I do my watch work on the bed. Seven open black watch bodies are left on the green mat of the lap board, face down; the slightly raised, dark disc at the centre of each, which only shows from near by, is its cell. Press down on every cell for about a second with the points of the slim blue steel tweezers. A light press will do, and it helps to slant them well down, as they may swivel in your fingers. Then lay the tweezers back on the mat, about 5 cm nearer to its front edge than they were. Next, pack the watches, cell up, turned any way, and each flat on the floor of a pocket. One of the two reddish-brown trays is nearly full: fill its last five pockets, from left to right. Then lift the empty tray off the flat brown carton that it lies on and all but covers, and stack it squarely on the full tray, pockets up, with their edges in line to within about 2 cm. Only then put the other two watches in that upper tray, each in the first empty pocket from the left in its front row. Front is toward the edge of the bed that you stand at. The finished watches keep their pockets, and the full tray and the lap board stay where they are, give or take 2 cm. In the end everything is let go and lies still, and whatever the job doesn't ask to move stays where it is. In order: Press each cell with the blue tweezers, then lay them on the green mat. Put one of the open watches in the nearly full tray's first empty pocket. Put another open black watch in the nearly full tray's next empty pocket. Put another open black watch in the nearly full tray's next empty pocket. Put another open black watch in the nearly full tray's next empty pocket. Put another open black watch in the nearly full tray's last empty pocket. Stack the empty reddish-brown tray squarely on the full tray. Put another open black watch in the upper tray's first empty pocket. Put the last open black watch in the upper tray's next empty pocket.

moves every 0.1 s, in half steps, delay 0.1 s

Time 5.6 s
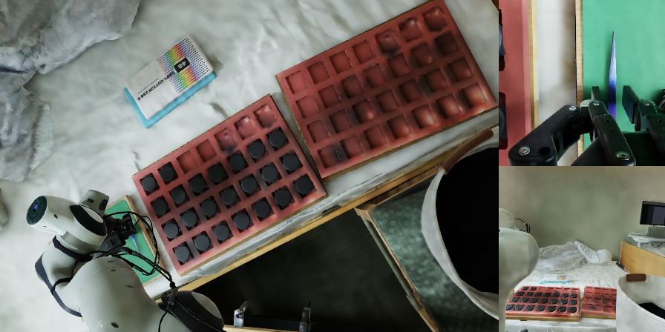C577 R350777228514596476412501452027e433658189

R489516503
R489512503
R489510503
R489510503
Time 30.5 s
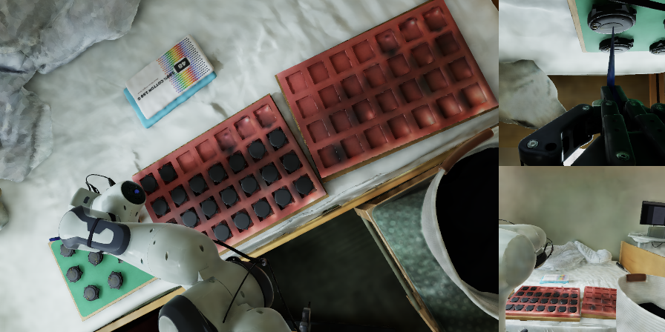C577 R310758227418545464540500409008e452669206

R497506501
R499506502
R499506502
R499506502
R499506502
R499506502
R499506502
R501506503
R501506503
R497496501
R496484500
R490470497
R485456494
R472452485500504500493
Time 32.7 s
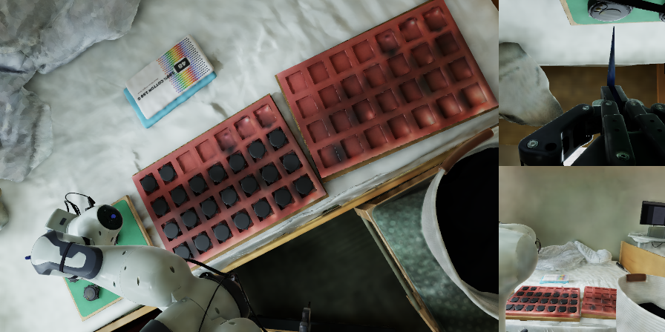C577 R293753213416544468537501407008e441669197

R482508504497508501493
R492506514496508500493
R498502517496506500493
R498492517496506500493
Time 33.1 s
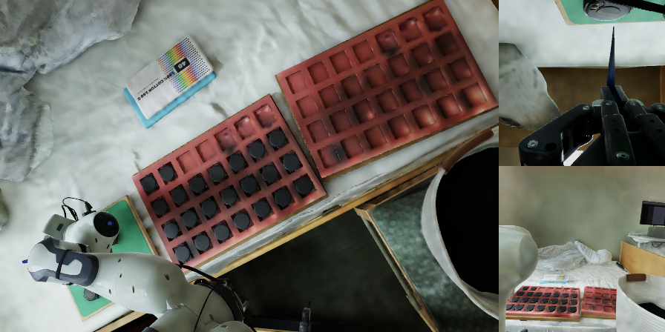C577 R291756212416544469535501406008e438671194

R497486514
R497484510
R496484507
R497484505
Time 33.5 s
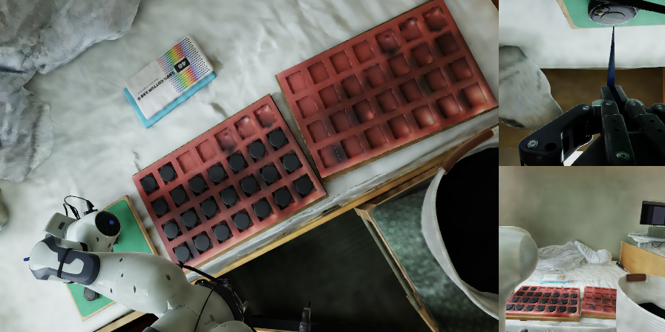C577 R291756213415544470534501406008e438672193

R498486504
R499490502
R502494501
R504496502
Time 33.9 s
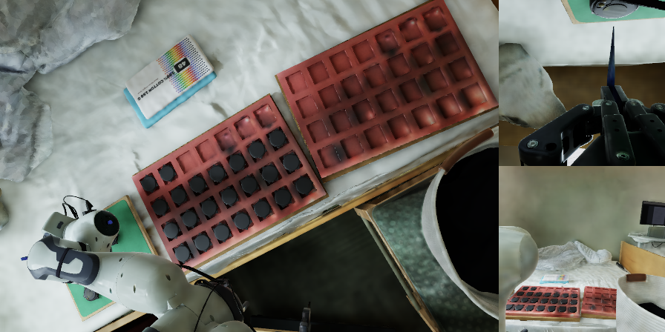C577 R290754213415543470533500406008e438672193

R504498500
R504498500
R504498500
R504500497
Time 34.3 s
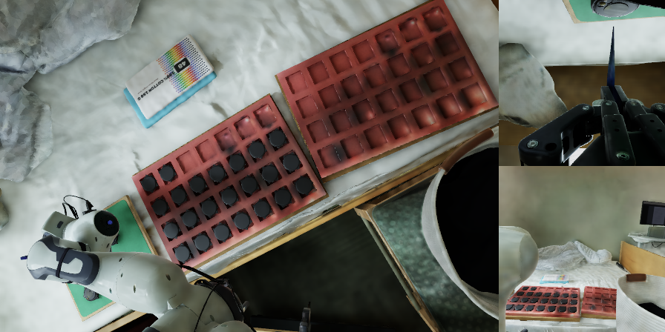C577 R290754214415543470533499405008e438672193

R504500497
R503500495
R503500495
R502500496
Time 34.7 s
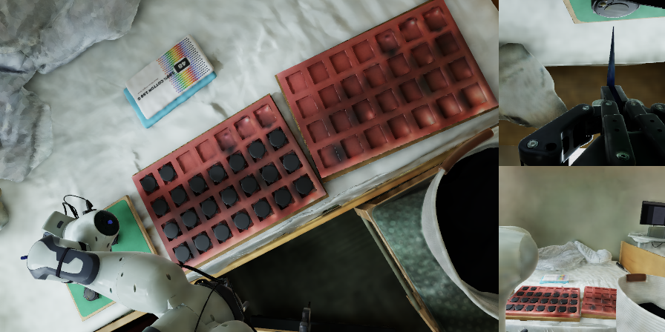C577 R291754214415543470533500406008e438672194

hold
hold
hold
hold
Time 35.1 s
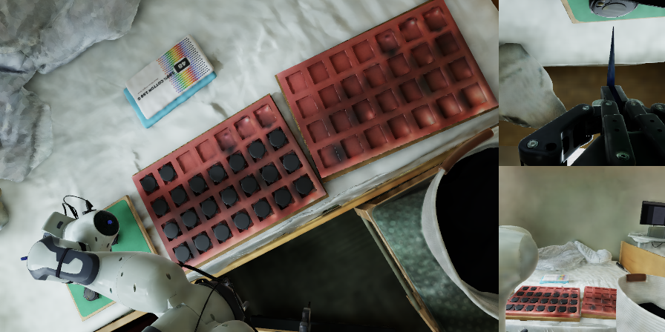C577 R291754213415543470533499406008e438671194

R502504501
R502510501
R504514502
R505518503
R505522503
R505526503
R505530503
R505532503e488514484
R503528504e488512484
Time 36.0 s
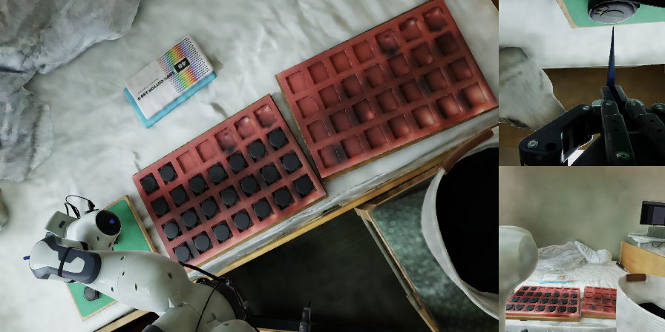C577 R292756214416544470533499406008e439672194

R499520502
R491508500502498505493
R491508500504496505493
R491508500504496505493
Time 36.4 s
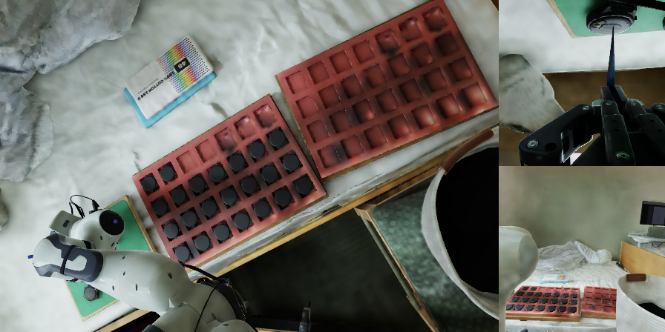C577 R293758214416544470532498405008e439672194

R491508500504496505493
R493508501
R493508501
R496508500
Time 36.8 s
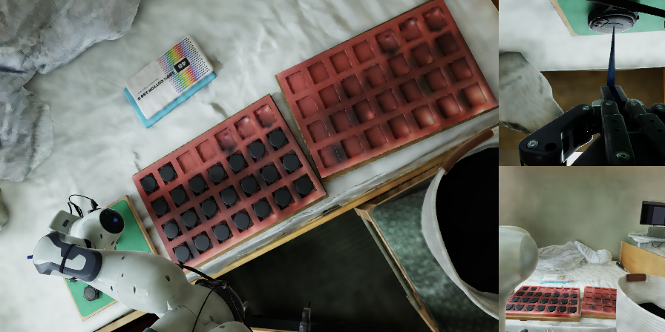C577 R292758214415543469534500406008e438672193

R499506502
R501506503
R504506502
R499496502
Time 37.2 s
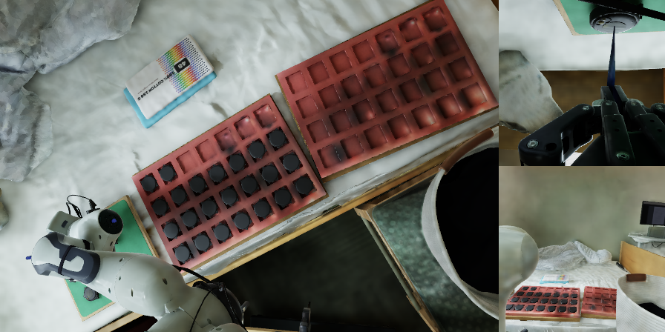C577 R292758214415543469534500406008e437672192

R497484501
R495470497
R490456492
R494452481
R498448470498498499493
R513456448498496499493e513436526
R525464434501492498493e521432532
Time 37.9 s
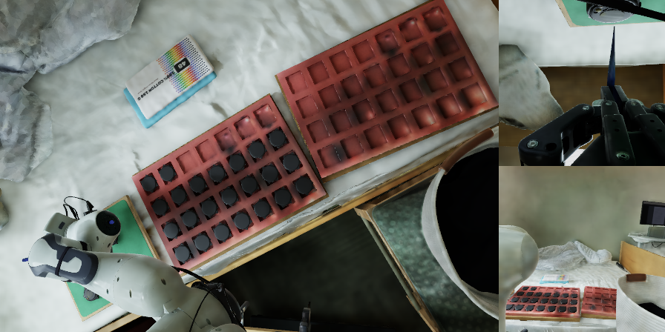C577 R290755211415542468535500406008e437671192

R538470423502490496493
R549476419503488495493
R548476428500490496493
R546474436500492496493
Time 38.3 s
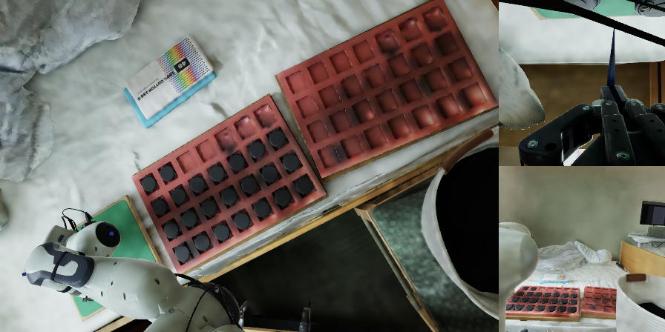C577 R293755200416542465539500408008e438667194

R538480455499494497493
R529486468
R522482480
R516478488
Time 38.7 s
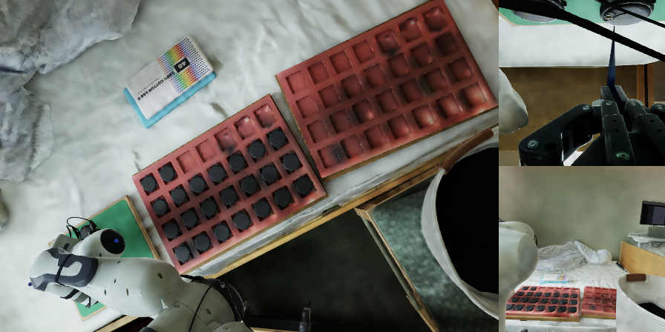C577 R296757195418543462541500409008e440666196

R511474492
R510472494
R510472494
R510472494
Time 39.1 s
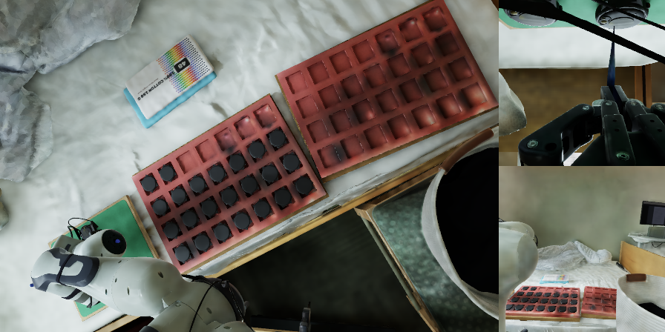C577 R296757195418543463541500409008e440665197

R509474491e509470509
R509480487e505472507
R509490484
R506500485
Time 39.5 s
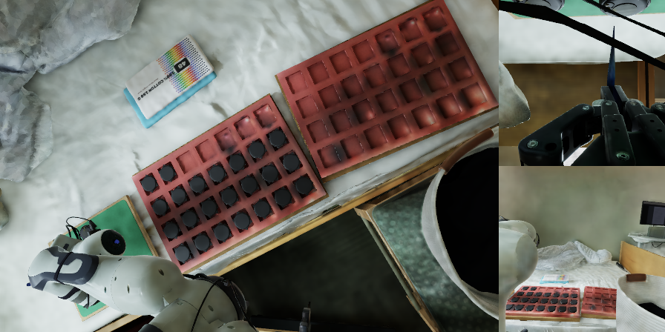C577 R297753196417542463541500409008e441663198

R506506489
R502508496
R501508503
R498504504
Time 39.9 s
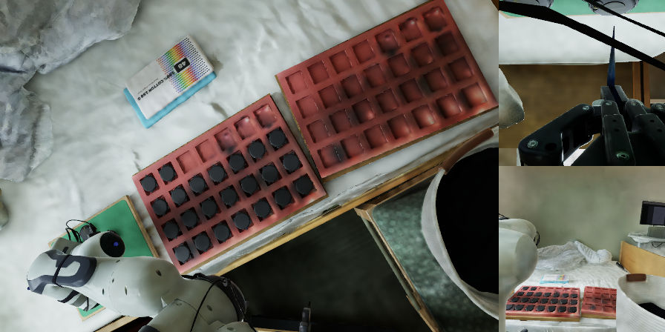C577 R298754194418543462541500409008e442662199

R495500502
R493496501
R493496501
R494498499
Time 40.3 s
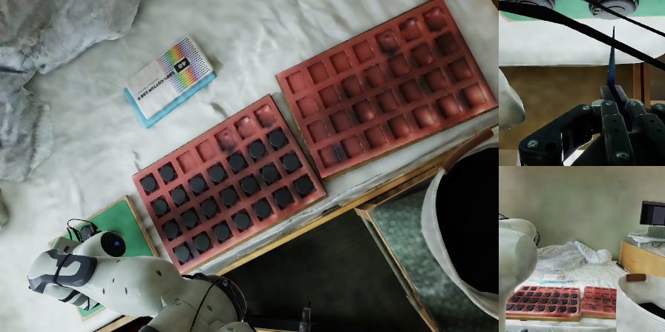C577 R298754195418543463541500409008e442662198

R494500499
R494500499
R496502500
hold
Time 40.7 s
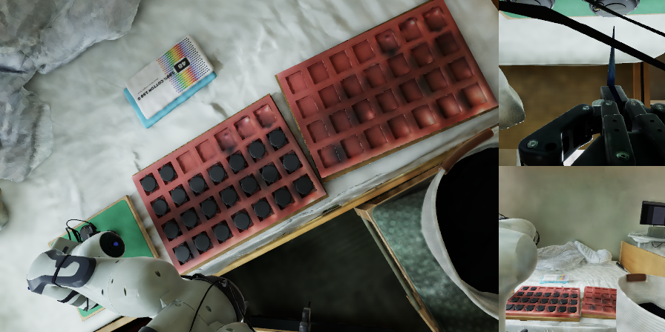C577 R298754194418543463541500409008e441662198

hold
hold
hold
hold
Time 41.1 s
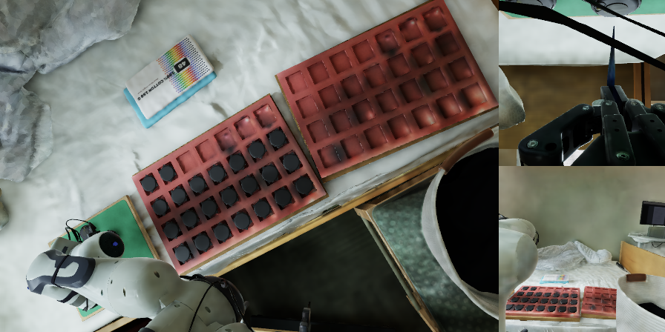C577 R298754194418543463541500409008e441662198

hold
hold
R502506501
R504510502
R504514502
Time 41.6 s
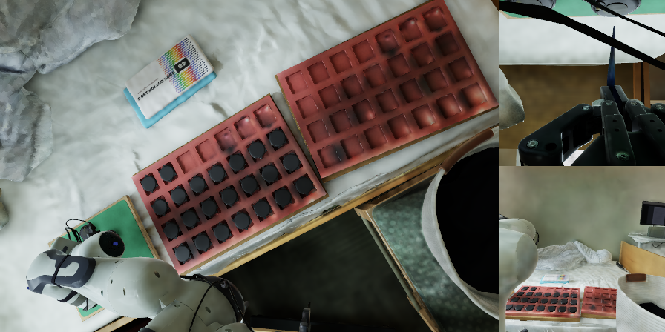C577 R298754194418543462542500409008e441662198

R505516503
R505518503
R505518503
R505518503
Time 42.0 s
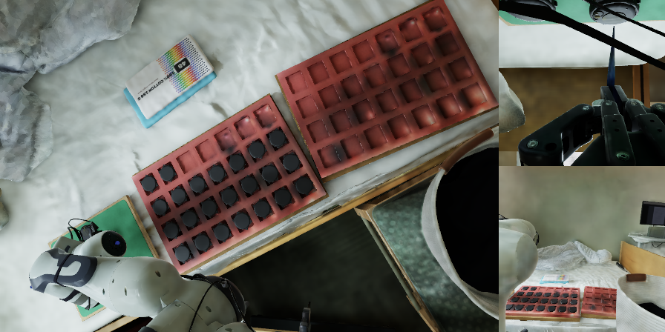C577 R299756195418544462542499409008e441663198

R504518505e497508496
R503514504e497506496
R501510503
R499504502
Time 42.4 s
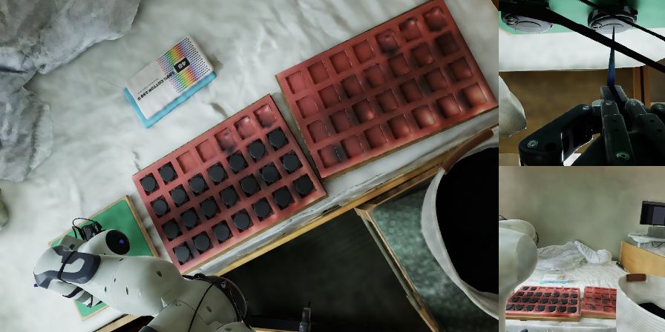C577 R299758195418543462541498409008e441663198

R500506500
R500506500
R500506500
R500504500
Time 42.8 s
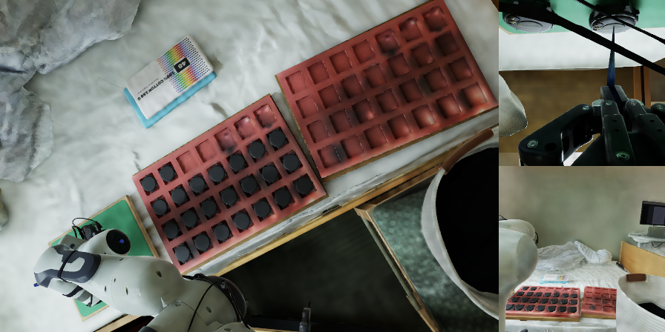C577 R299758195418543462541499409008e441663198

R500504500
R500504500
R502504501
R502504501
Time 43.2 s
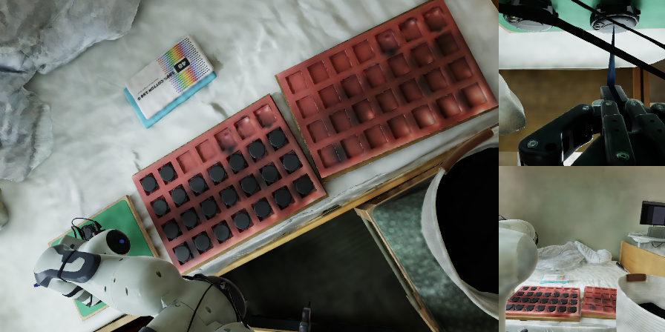C577 R299758195418543462542500409008e441663198

R502504501
R502504501
R498494499
R495482497
R494470494
R491456491
R503452481500498500493
R514450474500496500493
R537460461500492500493
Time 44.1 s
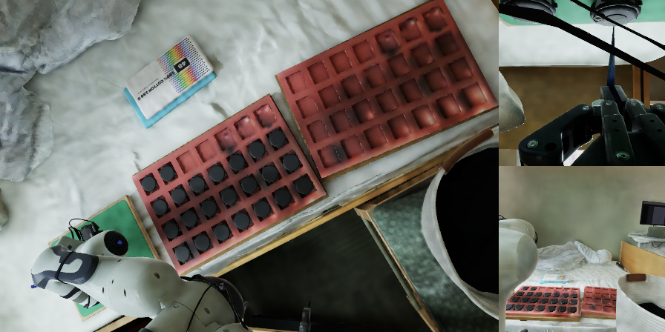C577 R298755194418542462542500409008e441662198

R559468450500490500493
R576472444500488500493
R584472441499488502493
R580472446499488502493
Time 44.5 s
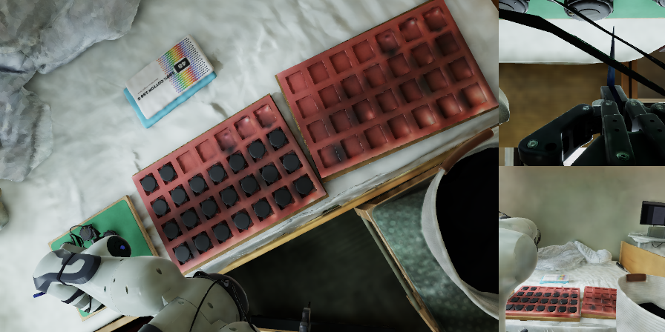C577 R304755187419541458546500411008e444660201

R570472451499488502493
R554478463500492500493
R538484473501494498493
R524480481
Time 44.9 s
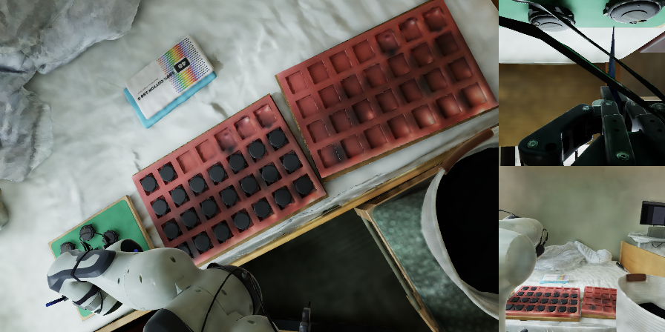C577 R311757182421540454550499413008e449660205

R516476488
R511474492
R509474496
R509474496
